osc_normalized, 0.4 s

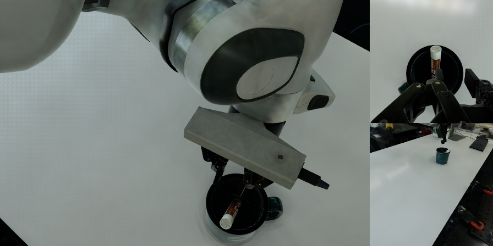R 508 -236 163, -35 -7 -94, -18 98 0, 35. Camera 297 -318 769, 36 30 -89, 63 -77 0

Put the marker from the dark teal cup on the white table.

[0.020, -0.039, -0.062, -0.005, 0.018, 0.006, 0.21]
